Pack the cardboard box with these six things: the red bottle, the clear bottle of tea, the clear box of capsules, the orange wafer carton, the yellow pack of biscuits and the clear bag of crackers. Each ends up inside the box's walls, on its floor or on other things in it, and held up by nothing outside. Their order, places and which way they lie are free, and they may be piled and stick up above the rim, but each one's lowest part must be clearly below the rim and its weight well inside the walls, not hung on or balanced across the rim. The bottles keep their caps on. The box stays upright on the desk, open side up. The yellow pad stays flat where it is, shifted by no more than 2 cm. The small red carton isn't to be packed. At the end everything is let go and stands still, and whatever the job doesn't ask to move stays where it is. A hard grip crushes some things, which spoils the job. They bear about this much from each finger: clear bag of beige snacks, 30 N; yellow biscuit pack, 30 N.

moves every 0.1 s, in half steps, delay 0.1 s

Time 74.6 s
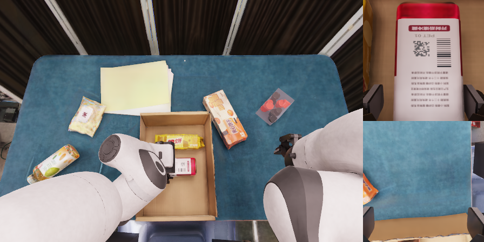C571 R564644265500600498492498400085e554558149 L493701278540591501502500400070e444555214

L455406499499494506500
L445426499498490508500
L436458501498490508500
L437468503498490508500
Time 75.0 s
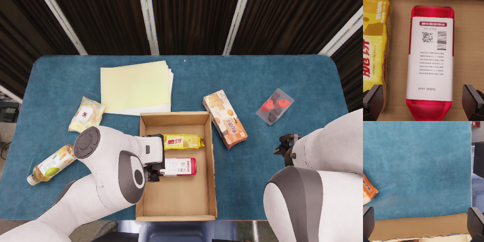C571 R564644265500600498492498400085e554558149 L483684279537593503508500400070e439551193

L434482502498488508500
L434486502498488510500
L431490504498488508500
L429492505498488510500
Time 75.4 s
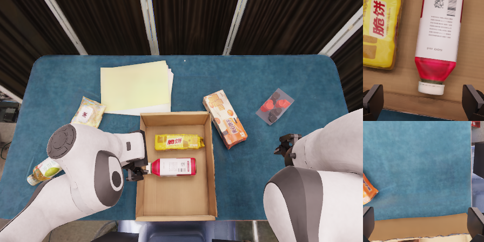C571 R564644265500600498492498400085e554558149 L469681280531595506518500402070e438551185

L429494503498488508500
L430496501498488510500
L429496503498488508500
L429498503496488509500
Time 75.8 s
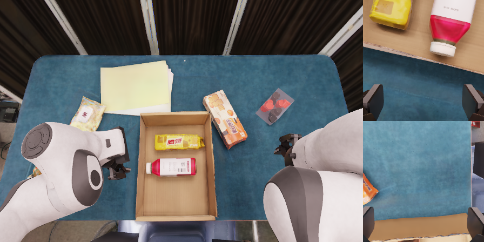C571 R564644265500600498492498400085e554558149 L454680281525597507527500404070e438551182

L431500505496488507500
L431500505496488509500
L431500505498488508500
L431502504496488507500
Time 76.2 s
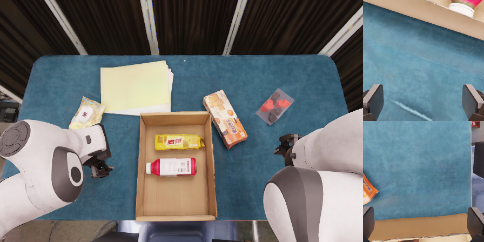C571 R564644265500600498492498400085e554558149 L439680282518598507535500406070e439551183

L431504505496488507500
L431506505496488509500
L430504507496488509500
L431504505496488507500
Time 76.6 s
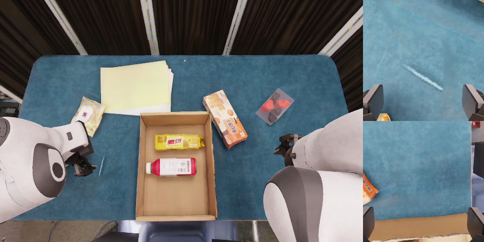C571 R564644265500600498492498400085e554558149 L424681282513599506544500410070e438551186

L428504507496488507500
L428506507496488507500
L430506507496488509500
L430506507494488509500
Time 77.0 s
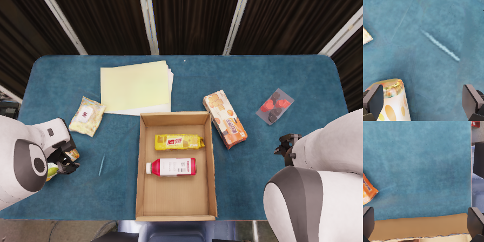C571 R564644265500600498492498400085e554558149 L410682284507600504552500415070e436550191

L435504506494488507500
L445504505497490505500
L458502502497494505500
L479502503
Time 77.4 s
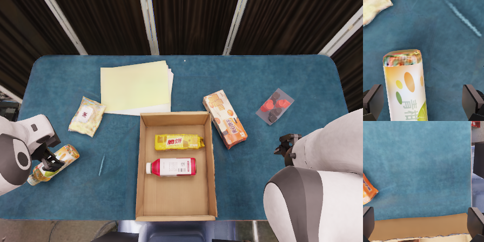C571 R564644265500600498492498400085e554558149 L398683284503600502558500419070e433550197

L481502503498496501500
L479502503498494501500
L473500501
L479500501499498504500
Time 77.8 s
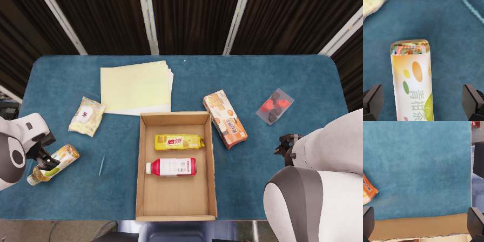C571 R564644265500600498492498400085e554558149 L394683285502600501560500420070e432550198

L485502501500498502500
L485502501500496502500
L483502502
L481502503497498503500
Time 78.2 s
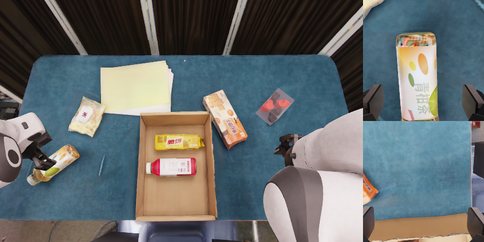C571 R564644265500600498492498400085e554558149 L391684285501600501562500421070e431550200

L489500501
L496500501
hold
hold
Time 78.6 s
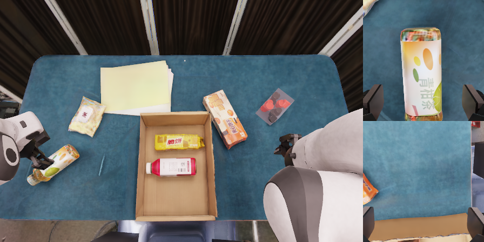C571 R564644265500600498492498400085e554558149 L390684285500600500562500422070e430551201

hold
L495510497500498500514
L491520494500498500514
L484542488500496500511
L481556487
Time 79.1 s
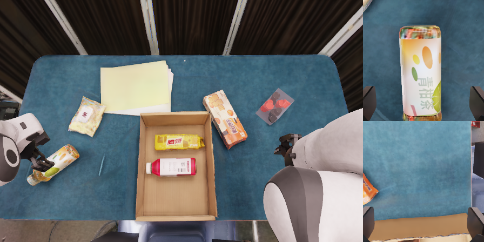C571 R564644265500600498492498400085e554558149 L389688284500600499564499423085e428551204

L482562489
L487562495502498500500
L492534498
L496532499
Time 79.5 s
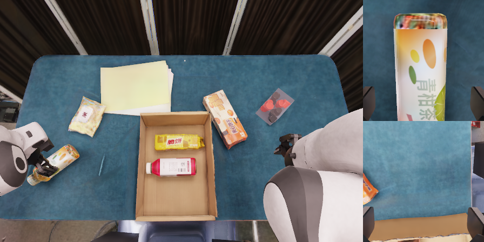C571 R564644265500600498492498400085e554558149 L386700282501600500565499424085e422553211

L498530501
L498542500
L498526501
L497514503
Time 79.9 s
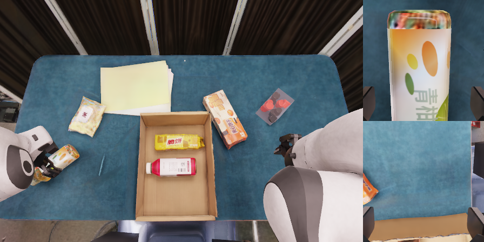C571 R564644265500600498492498400085e554558149 L386706282501600500565499424085e418555217

L498514501
L500522500
L498520501
L497514503
